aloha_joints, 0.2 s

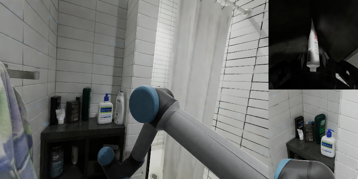R joints -159 -24 95 -193 -123 41, 662 253 28, 61 -35 -71, -50 -87 -1, 42. Camera 24 518 591, 85 -53 -8, -52 -85 9
[-2.777, -0.418, 1.665, -3.377, -2.149, 0.720, 0.49]

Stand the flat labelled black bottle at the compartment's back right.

[-2.701, -0.475, 1.756, -3.368, -2.189, 0.796, 0.50]
